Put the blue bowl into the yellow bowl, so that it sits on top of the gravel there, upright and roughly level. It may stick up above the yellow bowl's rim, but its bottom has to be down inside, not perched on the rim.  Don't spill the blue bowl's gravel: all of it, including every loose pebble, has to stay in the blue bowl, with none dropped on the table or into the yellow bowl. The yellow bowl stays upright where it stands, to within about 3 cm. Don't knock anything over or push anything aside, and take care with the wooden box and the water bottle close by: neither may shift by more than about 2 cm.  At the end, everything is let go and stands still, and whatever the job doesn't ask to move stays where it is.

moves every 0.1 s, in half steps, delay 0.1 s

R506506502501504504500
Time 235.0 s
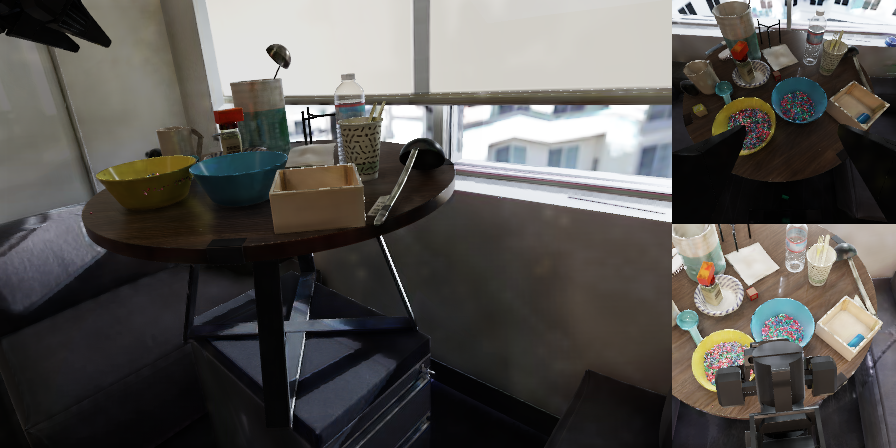C522 R417485401546563563581501441085

R511514504501508509500
R526530505504520518492
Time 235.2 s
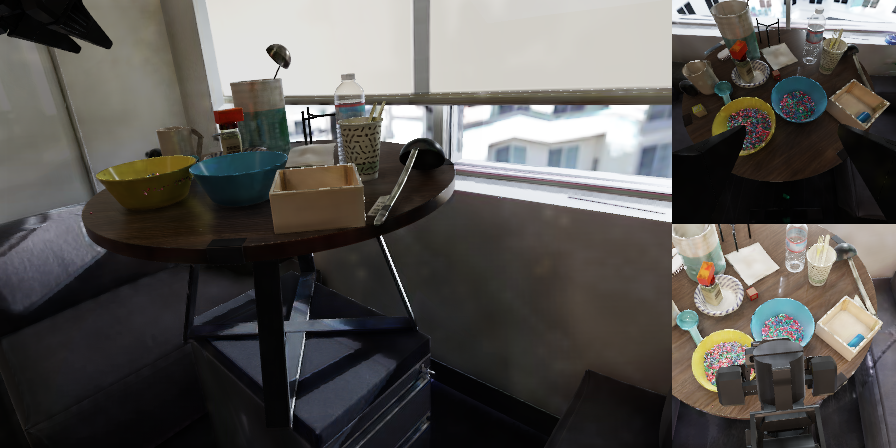C522 R418486401546564562579503439085

R538542507508528526492
R554558508510540537488
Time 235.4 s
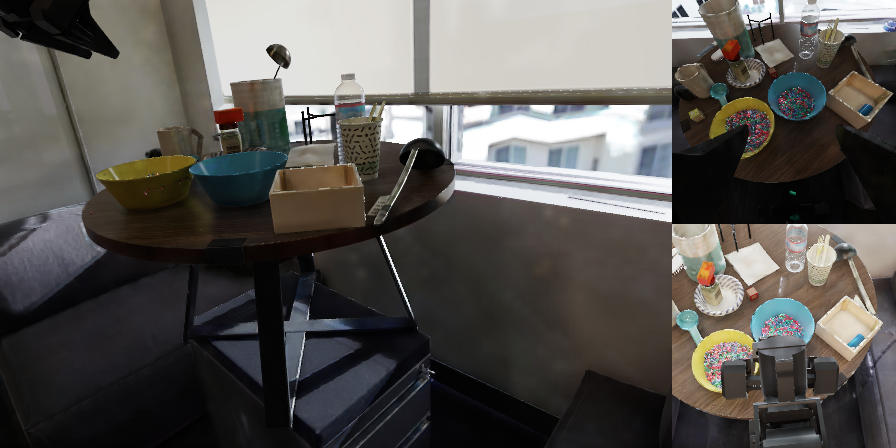C522 R422491401546567559572511431074

R563566509510544544494
R564570510510546546486
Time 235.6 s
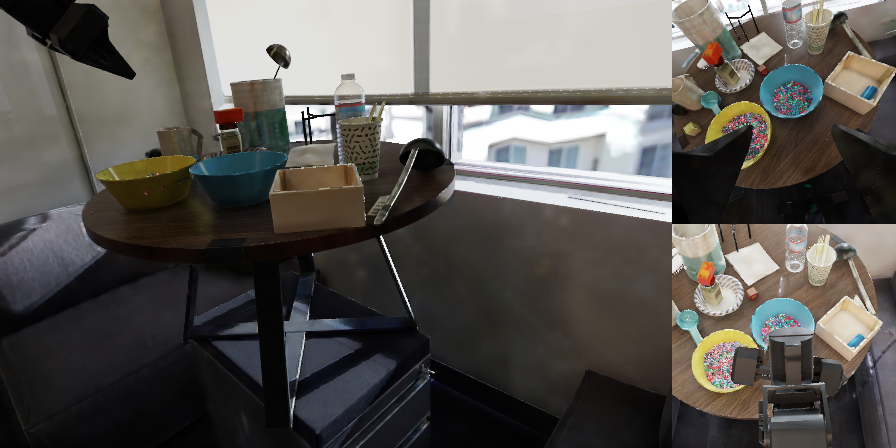C522 R426496401545570555562520424068

R564568510510546544500
R564570512511546546486
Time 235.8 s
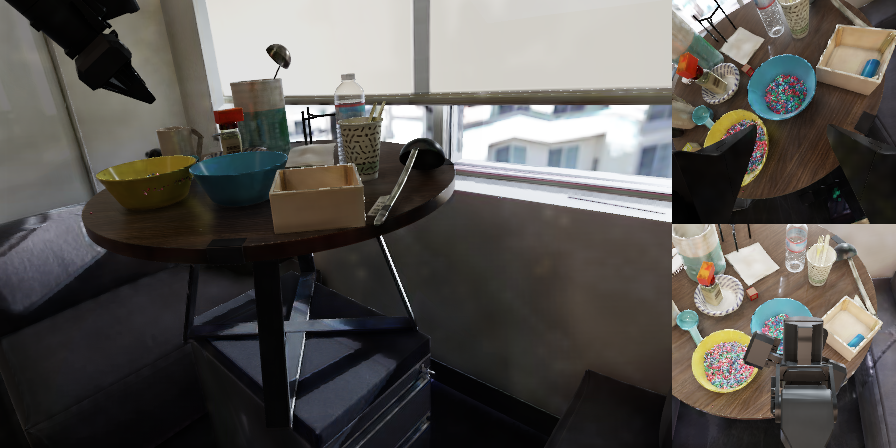C522 R435505402542577548539532414054

R563570513511546546500
R552566514509542541488
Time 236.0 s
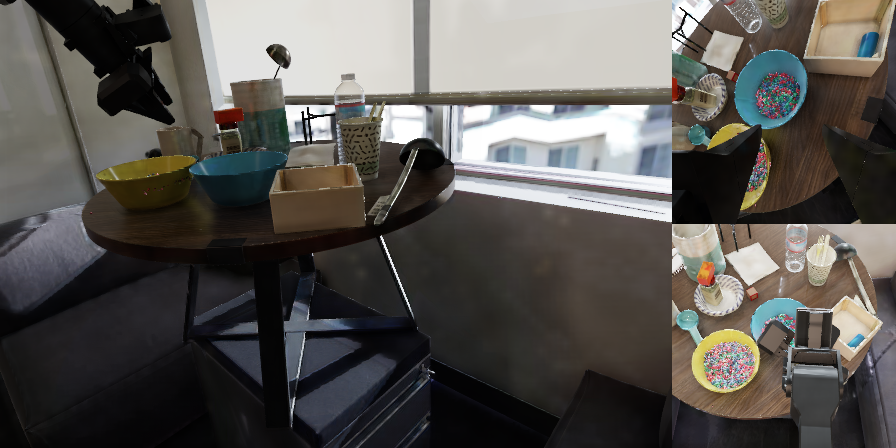C522 R441513403537582545519541410045

R543558515507538534500
R530546517507530528491
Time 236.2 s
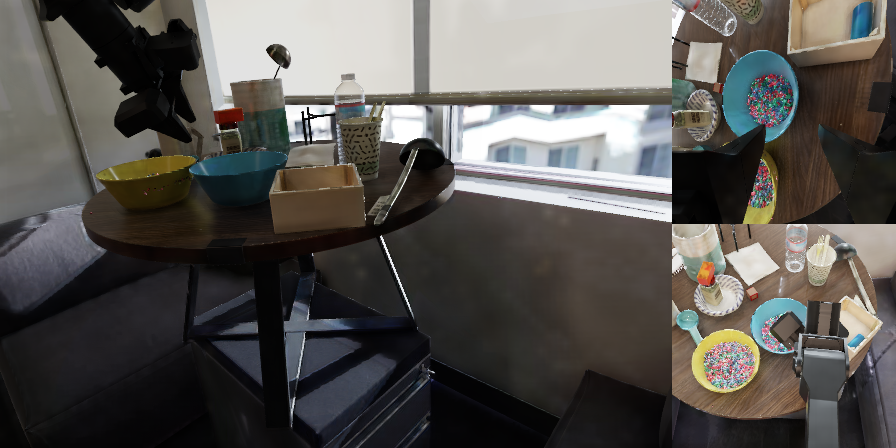C522 R445519404533585541501544410039

R522536516507524522500
R512526513504514514500
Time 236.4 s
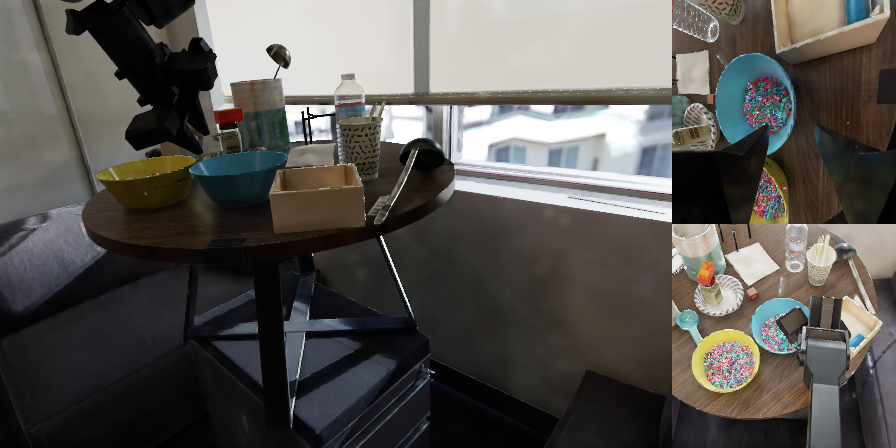C522 R447523405530586540491545411041

R507516511501508509500
R502506505
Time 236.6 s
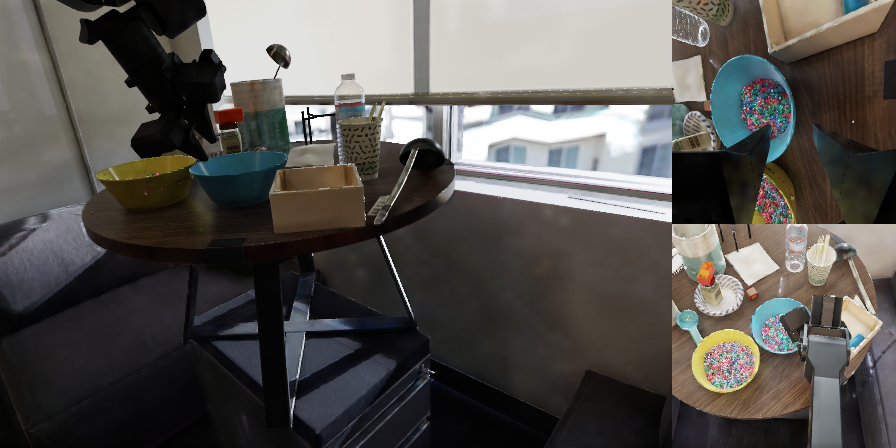C522 R448526406528588540485545412039

hold
hold
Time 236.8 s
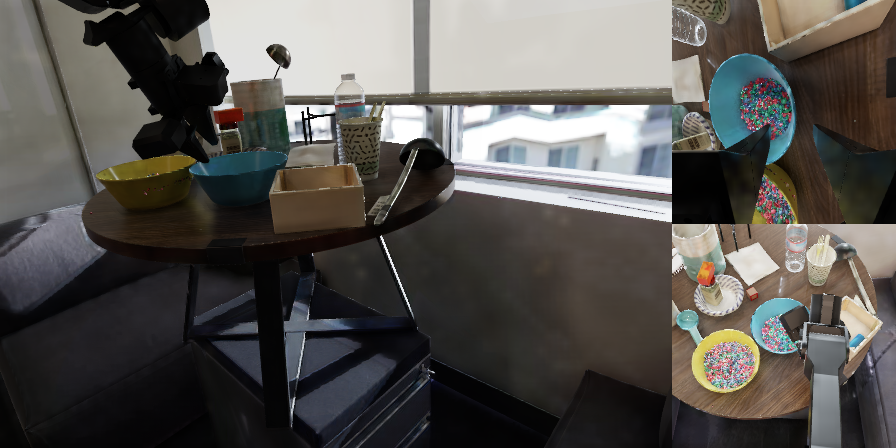C522 R448526406527588539484545412039

hold
hold
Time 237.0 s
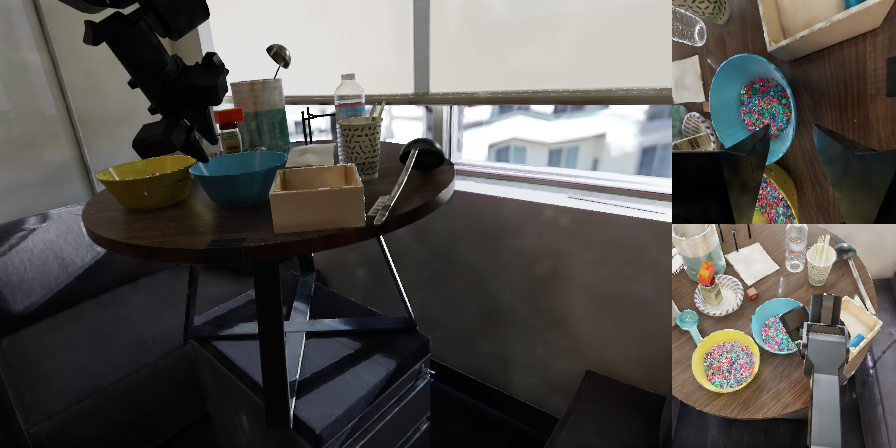C522 R448526406527588539484545412039

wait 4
R502512505
R506520508
R507544517502500501493
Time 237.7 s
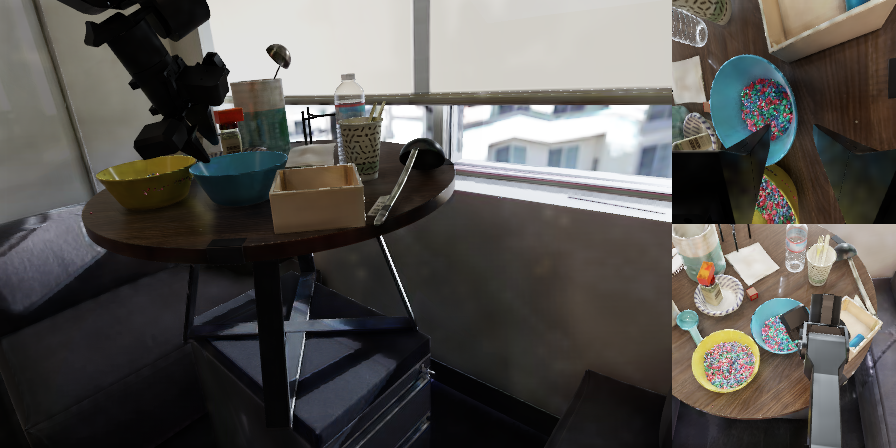C522 R449527407528588540484545412039

R509562522502500501493
R509558522500500500489
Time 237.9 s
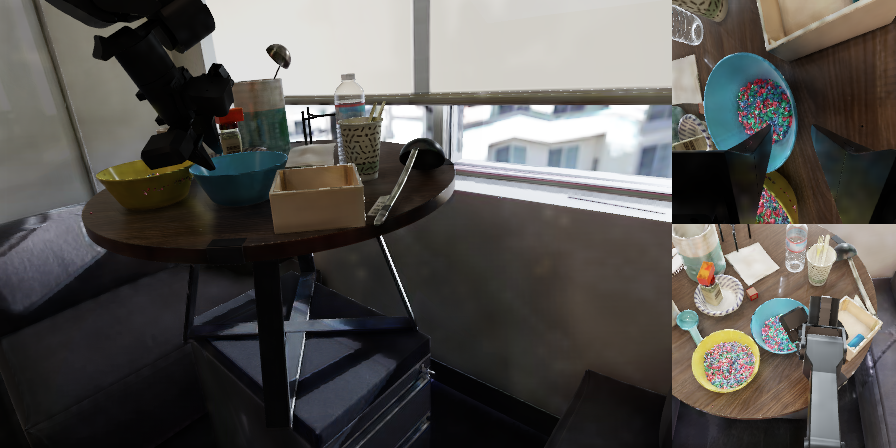C522 R449532408528587540484545412032

R506548519500502500495
R502530511500502500485
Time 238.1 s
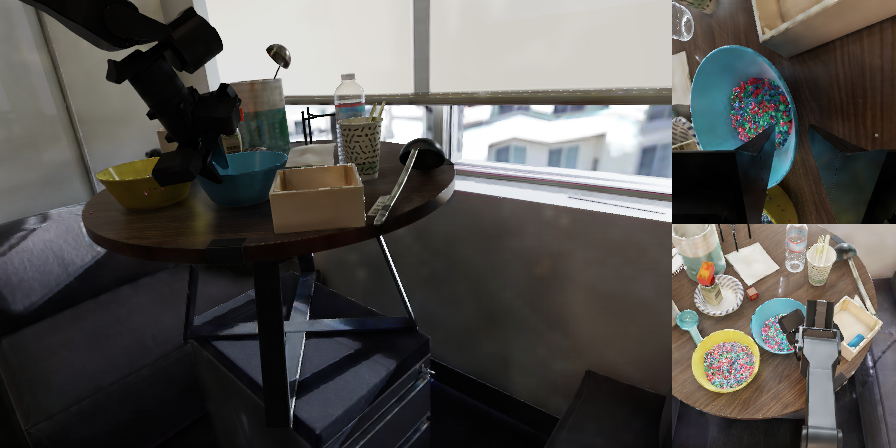C522 R450538411527587541484546412019

R501516509500500500495
R503508503500500500480
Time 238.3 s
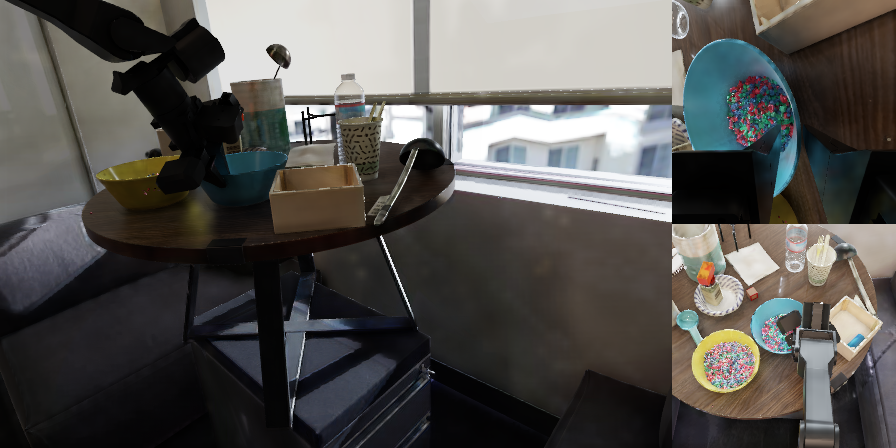C522 R450540412528587541484546413014

R501504503500500500491
hold
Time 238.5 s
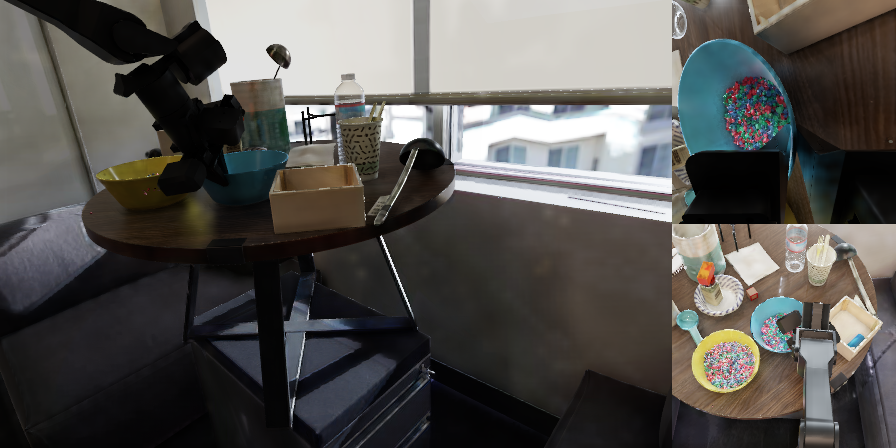C522 R450541412528587540483546413003

hold
hold
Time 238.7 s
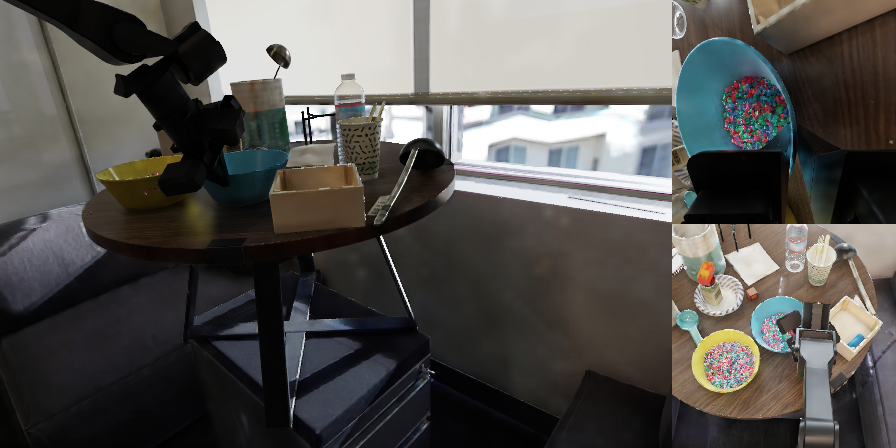C522 R450541412528587540484546413003

hold
R500494500
R498488499
